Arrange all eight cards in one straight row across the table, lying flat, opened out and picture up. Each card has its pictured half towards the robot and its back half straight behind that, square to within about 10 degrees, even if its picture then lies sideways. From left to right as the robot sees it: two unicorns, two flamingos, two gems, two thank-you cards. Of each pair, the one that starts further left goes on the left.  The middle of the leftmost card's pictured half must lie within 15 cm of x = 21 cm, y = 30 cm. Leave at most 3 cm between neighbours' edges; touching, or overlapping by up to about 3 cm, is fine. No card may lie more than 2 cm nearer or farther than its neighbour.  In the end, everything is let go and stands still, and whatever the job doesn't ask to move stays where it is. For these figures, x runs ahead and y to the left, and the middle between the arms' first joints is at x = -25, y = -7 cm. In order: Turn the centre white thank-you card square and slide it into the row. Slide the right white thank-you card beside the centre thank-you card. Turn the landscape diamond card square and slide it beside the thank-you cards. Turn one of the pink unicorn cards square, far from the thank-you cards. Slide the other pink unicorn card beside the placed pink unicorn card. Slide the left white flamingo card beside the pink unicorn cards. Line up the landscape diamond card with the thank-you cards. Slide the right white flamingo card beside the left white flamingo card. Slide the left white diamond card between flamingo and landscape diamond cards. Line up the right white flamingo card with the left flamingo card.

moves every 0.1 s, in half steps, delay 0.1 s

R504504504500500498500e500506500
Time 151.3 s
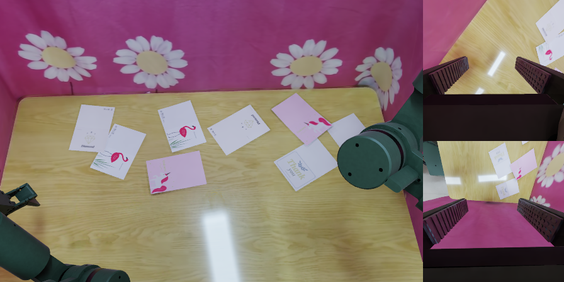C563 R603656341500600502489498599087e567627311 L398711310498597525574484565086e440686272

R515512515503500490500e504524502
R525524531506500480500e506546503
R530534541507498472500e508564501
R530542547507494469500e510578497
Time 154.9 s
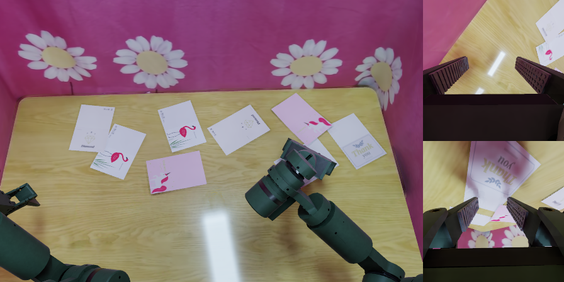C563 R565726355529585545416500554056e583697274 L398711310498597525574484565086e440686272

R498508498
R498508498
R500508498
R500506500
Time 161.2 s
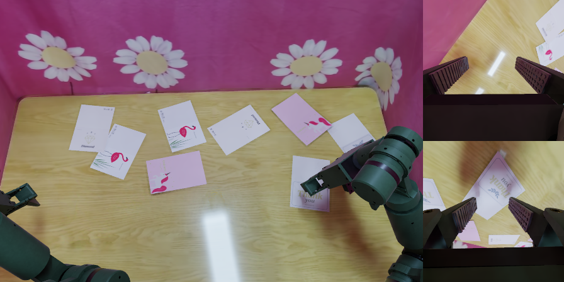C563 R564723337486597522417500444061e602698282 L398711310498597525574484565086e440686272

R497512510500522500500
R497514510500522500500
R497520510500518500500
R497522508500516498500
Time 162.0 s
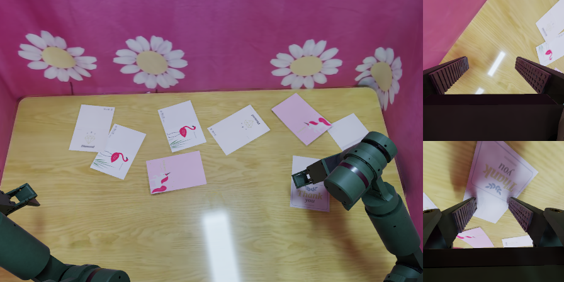C563 R563730341492597524406500467061e599700278 L398711310498597525574484565086e440686272

R500508500
R500508500
R500508500
R500506498496496500500
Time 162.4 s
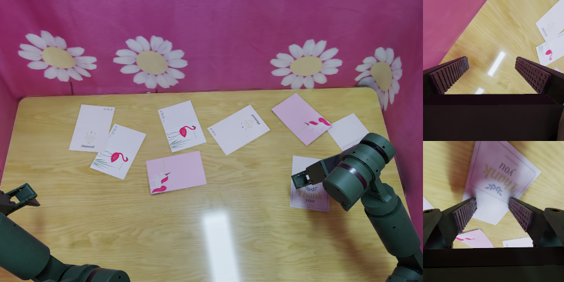C563 R563732341492597524406500467061e599700277 L398711310498597525574484565086e440686272

R500502496492494497500
R501502494486486495500
R501502492485480493500
R501502490488478495500
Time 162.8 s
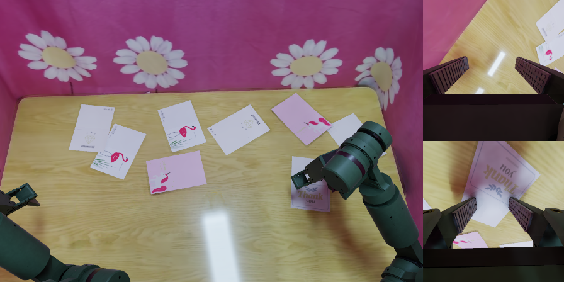C563 R563732340493598516409500459061e599698281 L398711310498597525574484565086e440686272

R501502490492476497500
R501502492498480498500
R501500494502486500500
R500496496502492500500
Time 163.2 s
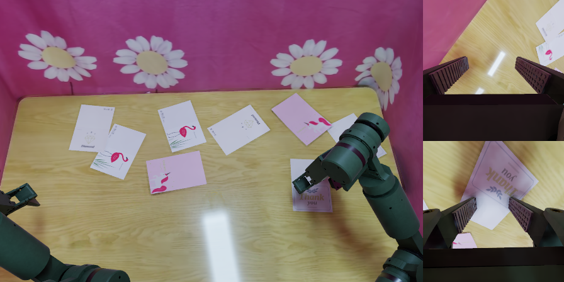C563 R563732338493599512416500446061e599697284 L398711310498597525574484565086e440686272

R500494498
R502484500
R502474498
R500482500
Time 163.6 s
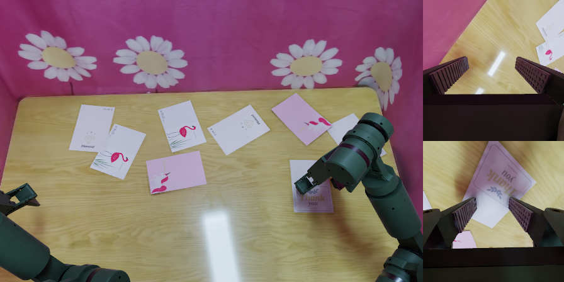C563 R563730338493599512417501444061e599696285 L398711310498597525574484565086e440686272

R500482500
R500474498
R500472498
R500482498
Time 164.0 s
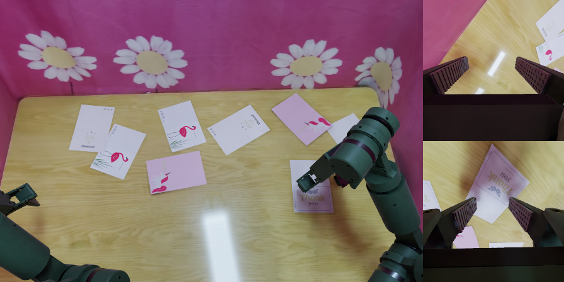C563 R563725337493599512417501444061e598695287 L398711310498597525574484565086e440686272

R500494500
hold
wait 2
R502500504500506500500e498500500
R506502519502520500500e494498499
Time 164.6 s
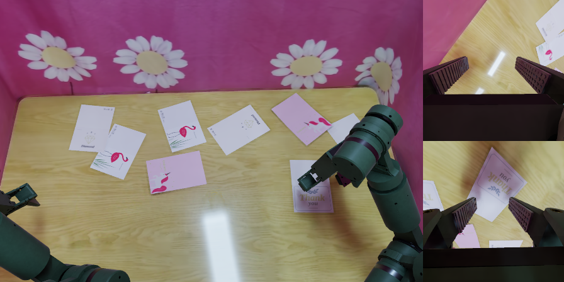C563 R564723337493599512417501445061e596694288 L398711310498597525574484565086e440686272

R515506536504538498500e490498497
R526510547506554497500e488498497
R535512556510566497500e486498497
R547514561513574495500e482498496
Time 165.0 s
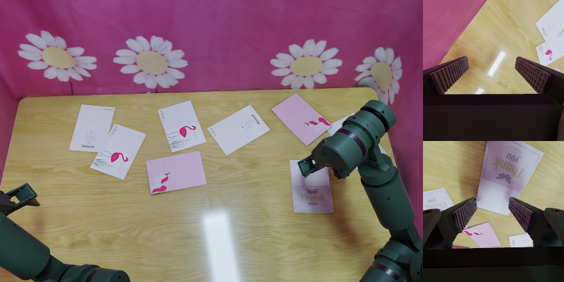C563 R568725346499598518403504477061e594694287 L398711310498597525574484565086e440686272

R557514560515576493500e480496496
R563508558519576492500e480496496
R567504553521574492500e478494496
R568502547523570490500e478494496
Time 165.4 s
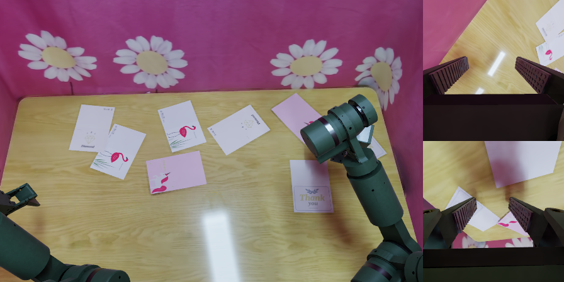C563 R582727360518595526407508537061e590693286 L398711310498597525574484565086e440686272

R565498538523562490500e480494496
R557494530521550490500e484496497
R546494522519540492500e486496497
R533494515515530493500e490498497
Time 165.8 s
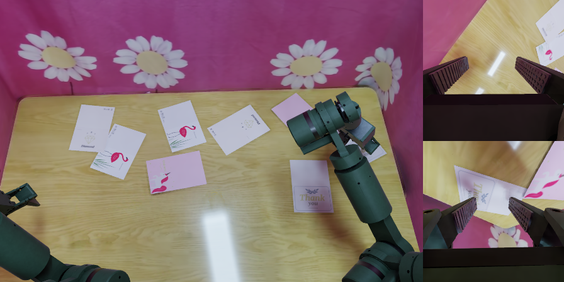C563 R596726368538587530434503575061e586692285 L398711310498597525574484565086e440686272

R519496508509516495500e494498499
R506498503e498500498
hold
hold
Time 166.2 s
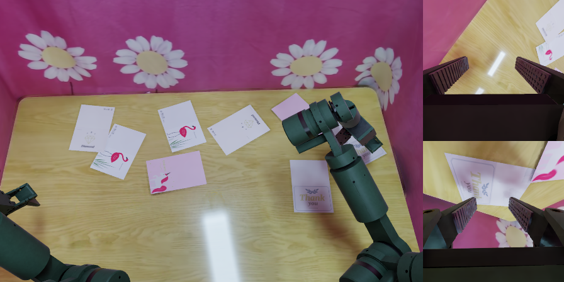C563 R599725370544585531442501582061e585692285 L398711310498597525574484565086e440686272

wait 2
R500510500
R500518502
R500520502
R500520502
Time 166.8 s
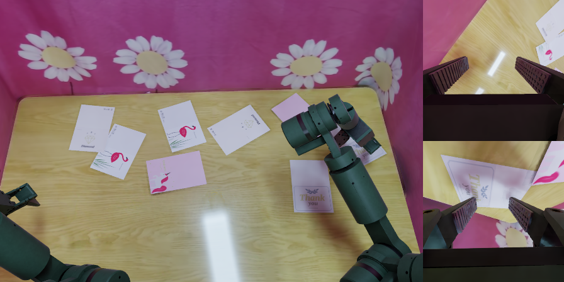C563 R599727370544585531442500582061e585692284 L398711310498597525574484565086e440686272

R500514500
R500510498
R500508500
R500508500
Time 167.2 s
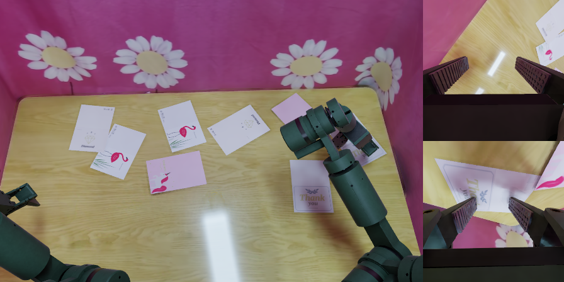C563 R599731370544585531442501582061e586693283 L398711310498597525574484565086e440686272

R502504496
R505502492
R508502483
R510502477
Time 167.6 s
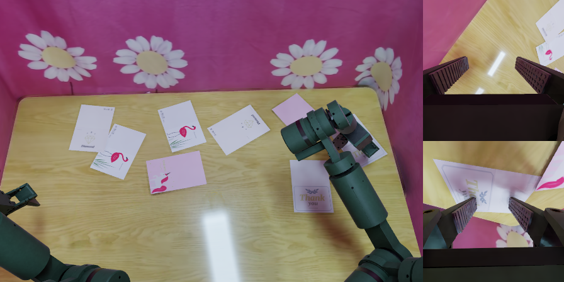C563 R599731369544584531442500582061e587694282 L398711310498597525574484565086e440686272

R510502477e515512487
R510502475e515512487
R510502475
R508502475
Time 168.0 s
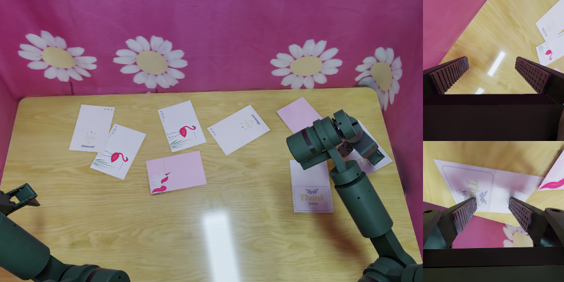C563 R602731364544584531442500582061e589696279 L398711310498597525574484565086e440686272

R505502472498504500500
R501502472498508500500
R496502474500508500500
R494502473500508500500
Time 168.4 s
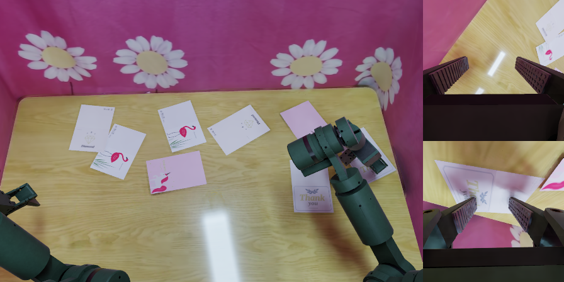C563 R603731359545585529445501583061e589698276 L398711310498597525574484565086e440686272

R494502473500510500500
R492502475498512500500
R488502475498512502500
R488502475500510502500
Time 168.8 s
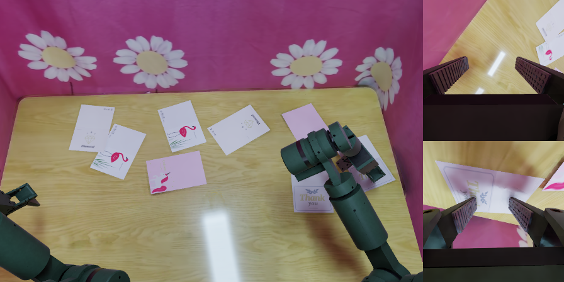C563 R601731352548584525453501588061e585697274 L398711310498597525574484565086e440686272

R488502477500512500500
R486502477500514500500
R486502477500512500500e498498504
R486502475498512500500e501498506
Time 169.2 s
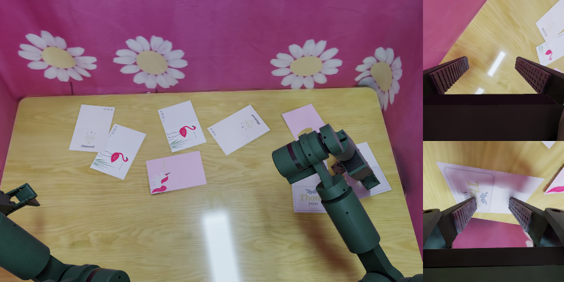C563 R599731348549584520461500592061e582697272 L398711310498597525574484565086e440686272

R500500500500500500500
R500500500500500500500
R501504494498508500500
R502502504
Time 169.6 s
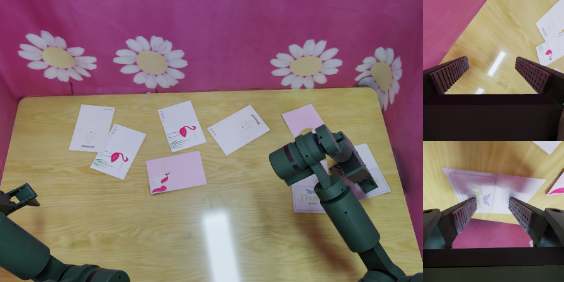C563 R598731346550585518465501594061e583697274 L398711310498597525574484565086e440686272

R500490502
R500480500
R500476500
R500474502
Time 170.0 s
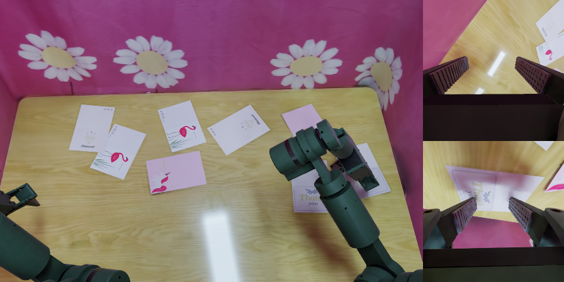C563 R598728346550585517466502594061e582695276 L398711310498597525574484565086e440686272

R500472502e508494521
R500476502e512496519
R500488502
hold
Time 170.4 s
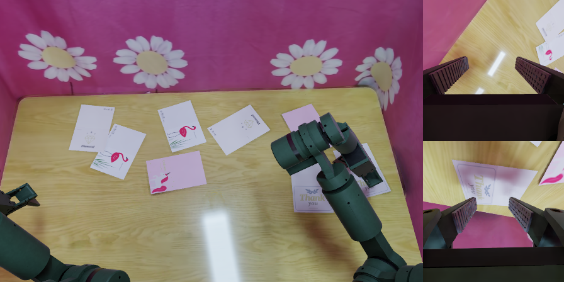C563 R598723346550585517465502594061e583694279 L398711310498597525574484565086e440686272

hold
hold
R502508504500494500500
R503516506500488500500
R504520504500488500500
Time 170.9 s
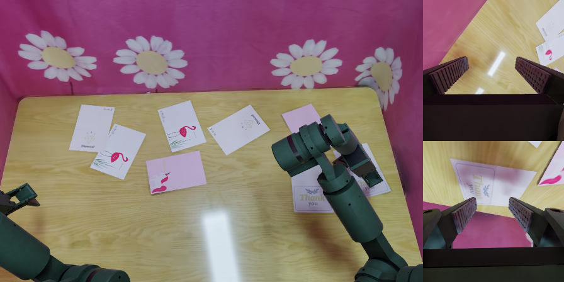C563 R598724347550585519462501593061e584695278 L398711310498597525574484565086e440686272

R503520506500488500500
R503518506500488500500
R504518504500488500500
R504516502500492500500
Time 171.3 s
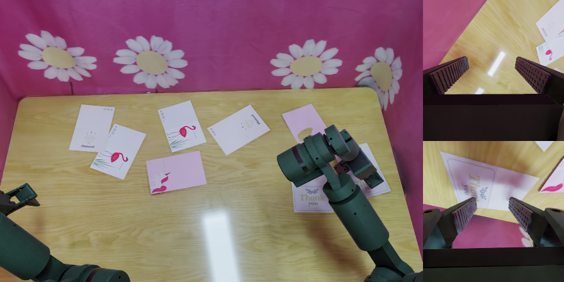C563 R599729348547585524454501589061e588698275 L398711310498597525574484565086e440686272

R502510500
R500508500
R500508500
R498504496498502500500
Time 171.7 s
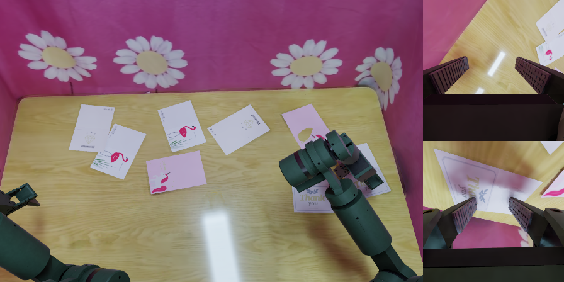C563 R599731348547585525452501588061e589699274 L398711310498597525574484565086e440686272

R497502492500504500500
R491500485500508500500
R486500479498510500500
R486502481500510500500
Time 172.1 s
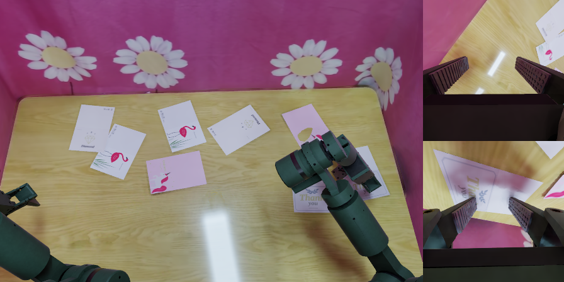C563 R598731346548585522456501590061e587699273 L398711310498597525574484565086e440686272

R486502479500510500500
R486500477500510500500
R488500479500510500500
R493502489e502500504
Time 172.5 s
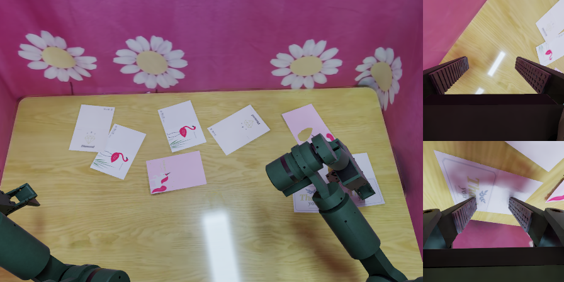C563 R595731341550585519464501593061e584698272 L398711310498597525574484565086e440686272

R495502493e507500509
R495500493500504500500
R496496496
R500492498
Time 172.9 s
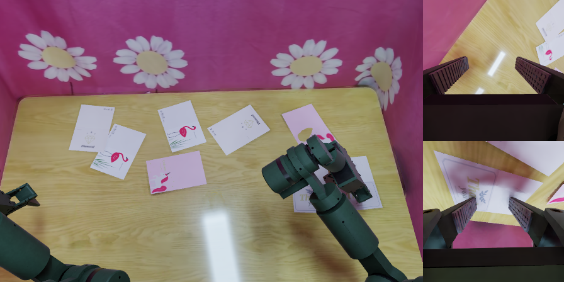C563 R594731339551585517467501594061e583698272 L398711310498597525574484565086e440686272

R496484500
R492476499
R494480499e502494516
R492482499e502494516
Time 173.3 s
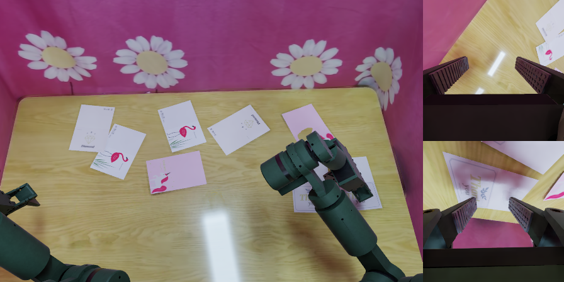C563 R593727339550585517467501594061e582696274 L398711310498597525574484565086e440686272

R490478497
R488476497
R488478499
R494488499
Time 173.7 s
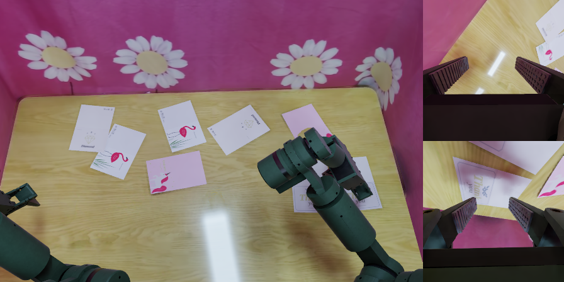C563 R591723338550585517467501595061e581695276 L398711310498597525574484565086e440686272

hold
hold
hold
R498500502498496500500e500500502
R497502508496490500500e501498506
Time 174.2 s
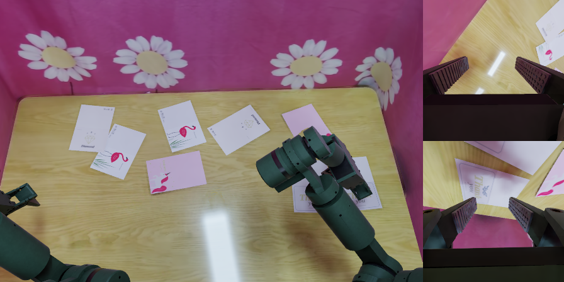C563 R590722338550585517467501594061e581694277 L398711310498597525574484565086e440686272

R495504516492484499500e503496510
R492504523486476501500e502492516
R489504529484468500500e504492520
R487506533482464500500e506490523
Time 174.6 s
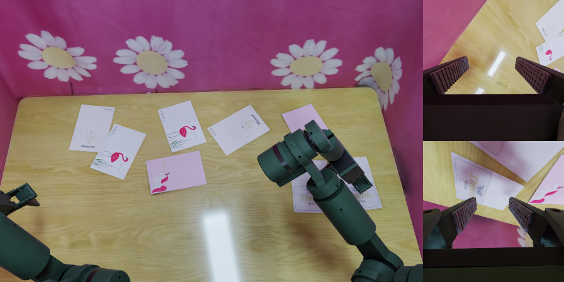C563 R589723342547586517452509587061e581693280 L398711310498597525574484565086e440686272

R484506537480460500500e506488525
R482506539480454500500e508488527
R482506539478452500500e509486529
R480504540478450502500e509484531
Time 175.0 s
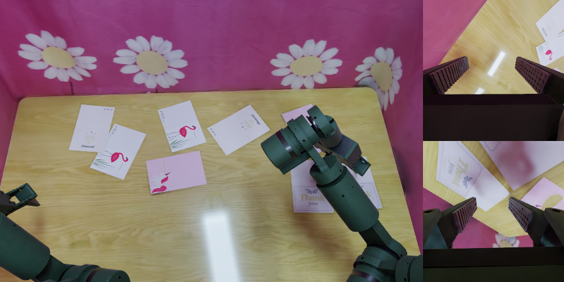C563 R585724350541589518426521564061e583691285 L398711310498597525574484565086e440686272

R478504540480448504500e509482531
R478504538480450502500e509482529
R478502538482450502500e507480531
R477498536484452504500e508482527
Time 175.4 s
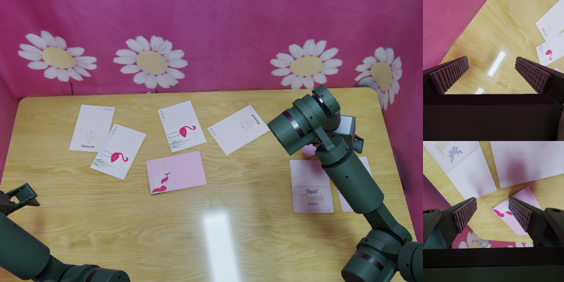C563 R580726359532593518407527526061e585687292 L398711310498597525574484565086e440686272

R477498530485454505500e508482527
R477496528487456505500e508484523
R480496524489462505500e506484521
R482496520491468505500e506486519
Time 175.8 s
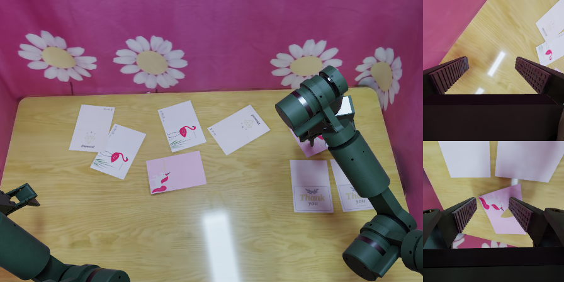C563 R575725365522596517404524489061e586683297 L398711310498597525574484565086e440686272

R486496517494474503500e505488515
R491496513496482502500e503492510
R493498507498490502500e502496504
Re502500500
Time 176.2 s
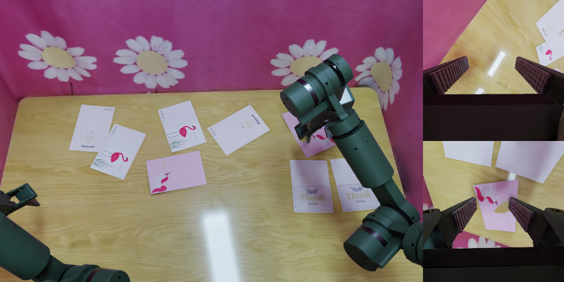C563 R572724369517597516406521472061e587681300 L398711310498597525574484565086e440686272

hold
hold
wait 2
R496500502500496500500e500500500
R487502505498488502500e500496504
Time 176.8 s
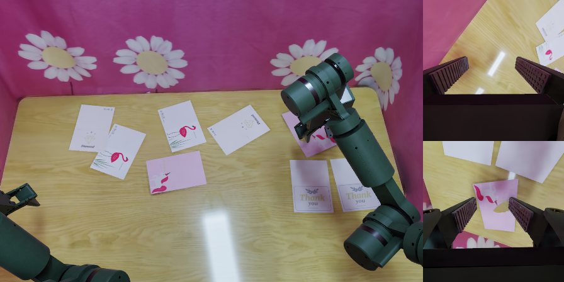C563 R571724369516597516407520471061e587680300 L398711310498597525574484565086e440686272

R475506512496478504500e499492508
R460510516493468505500e497488510
R450512517493460509500e495484514
R442512519493456511500e497482514
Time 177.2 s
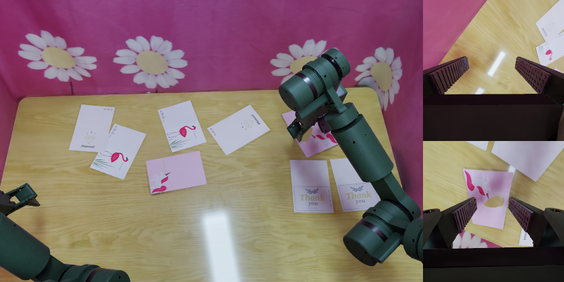C563 R564726372509598515414515451061e587678302 L398711310498597525574484565086e440686272

R434510518493452511500e494476518
R426508515495448514500e494474518
R422506513497446516500e494474518
R421504511498446518500e494472518
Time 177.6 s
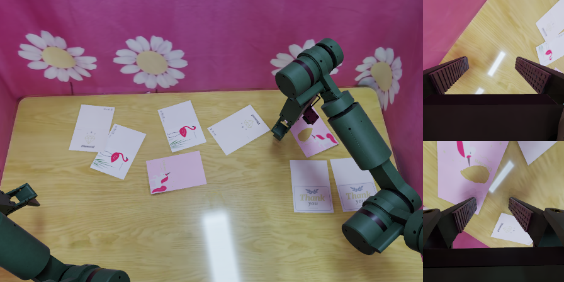C563 R548729375493599511439505421061e586673306 L398711310498597525574484565086e440686272

R421500509498450520500e494472518
R425496505500454520500e492472517
R429490503502458518500e495476514
R436490502504462518500e495476514
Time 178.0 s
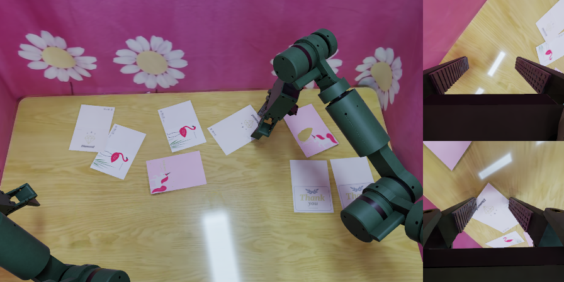C563 R533729377477597506470498405061e585668309 L398711310498597525574484565086e440686272

R443488503504468516500e495482510
R454490500505476515500e497482508
R468490499503482510500e498490504
R484496500501490506500e498490504
